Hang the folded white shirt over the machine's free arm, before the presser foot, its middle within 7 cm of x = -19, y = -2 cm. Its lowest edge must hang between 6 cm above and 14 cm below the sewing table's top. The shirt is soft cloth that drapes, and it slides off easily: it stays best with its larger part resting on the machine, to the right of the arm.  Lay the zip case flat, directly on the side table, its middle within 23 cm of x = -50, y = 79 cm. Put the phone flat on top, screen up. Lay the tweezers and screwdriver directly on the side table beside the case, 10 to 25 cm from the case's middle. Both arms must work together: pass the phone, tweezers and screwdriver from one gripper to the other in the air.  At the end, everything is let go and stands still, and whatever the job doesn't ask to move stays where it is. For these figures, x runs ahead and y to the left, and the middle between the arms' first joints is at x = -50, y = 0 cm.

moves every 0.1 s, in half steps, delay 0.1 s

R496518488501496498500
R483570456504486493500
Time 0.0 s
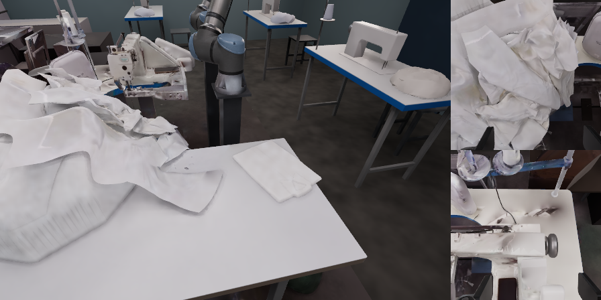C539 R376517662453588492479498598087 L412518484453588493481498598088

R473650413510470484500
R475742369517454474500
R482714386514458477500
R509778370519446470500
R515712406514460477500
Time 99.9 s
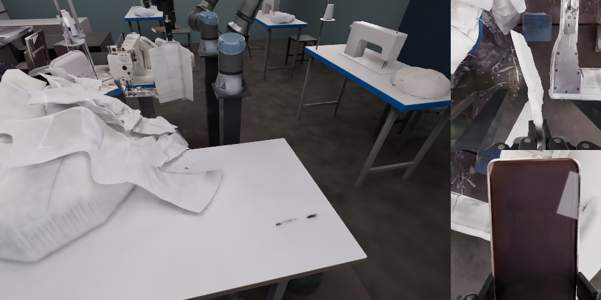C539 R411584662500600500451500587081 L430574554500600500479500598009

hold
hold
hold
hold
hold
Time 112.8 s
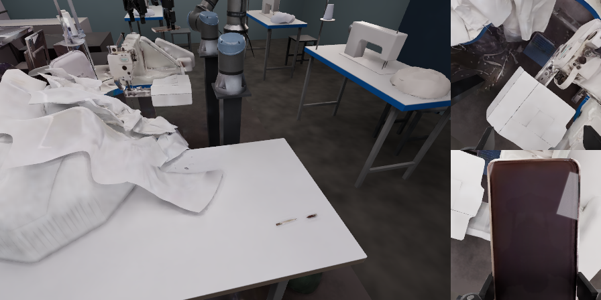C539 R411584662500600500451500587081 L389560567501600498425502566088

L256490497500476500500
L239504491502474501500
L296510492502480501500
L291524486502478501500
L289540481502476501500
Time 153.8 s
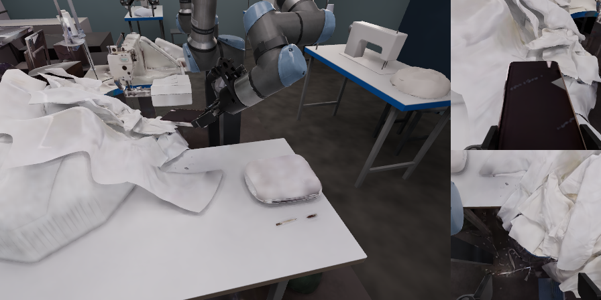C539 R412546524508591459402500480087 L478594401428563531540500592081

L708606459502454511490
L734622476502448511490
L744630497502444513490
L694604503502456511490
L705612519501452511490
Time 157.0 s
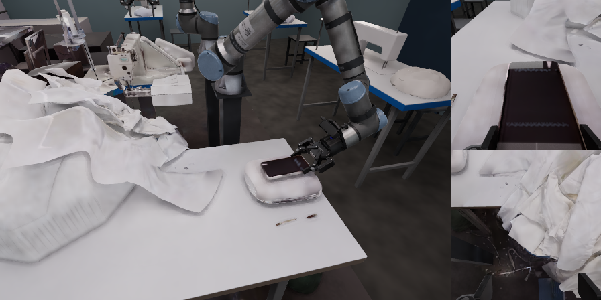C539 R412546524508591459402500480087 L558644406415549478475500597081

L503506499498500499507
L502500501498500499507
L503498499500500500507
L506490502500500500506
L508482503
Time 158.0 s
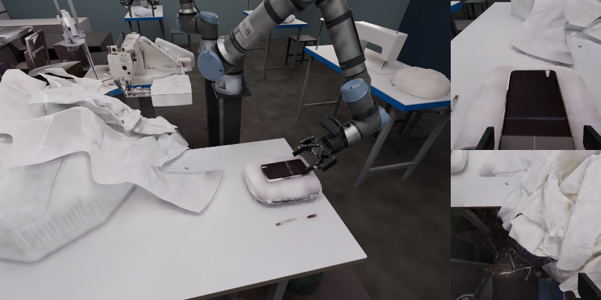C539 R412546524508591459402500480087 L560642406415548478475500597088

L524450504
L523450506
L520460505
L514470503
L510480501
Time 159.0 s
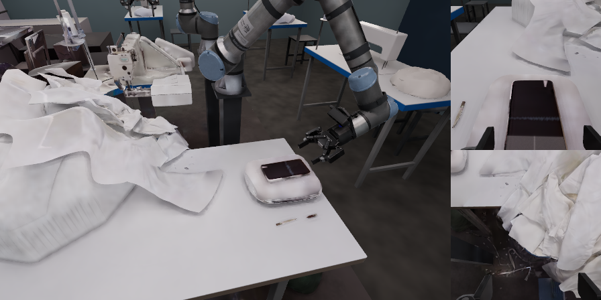C539 R412546524508591459402500480087 L563633407415548478475500597088

hold
hold
hold
hold
hold
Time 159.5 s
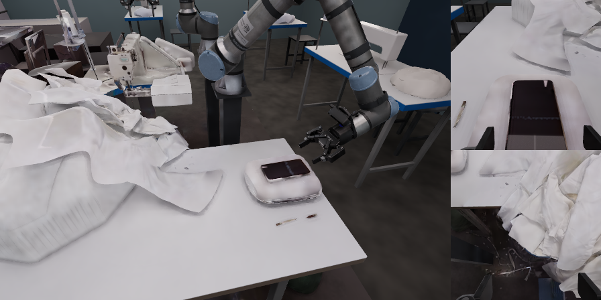C539 R412546524508591459402500480087 L564633407416549478475500597088

hold
hold
hold
hold
hold
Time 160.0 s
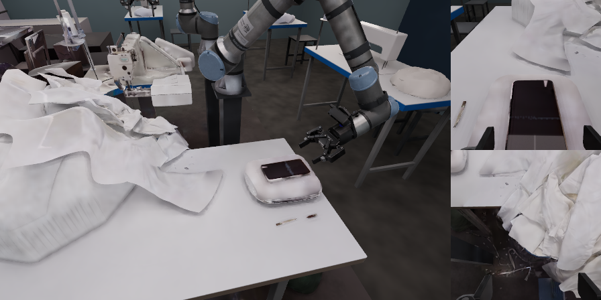C539 R412546524508591459402500480087 L564633407416549478475500597088

hold
hold
hold
hold
hold
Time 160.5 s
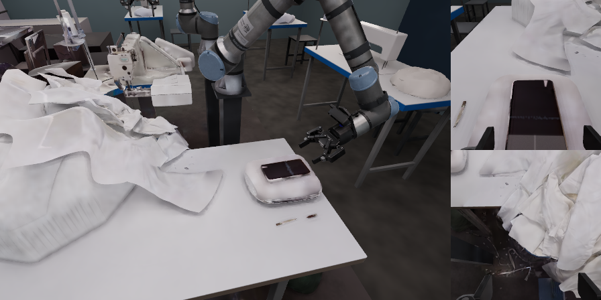C539 R412546524508591459402500480087 L564633407416549478475500597088

done
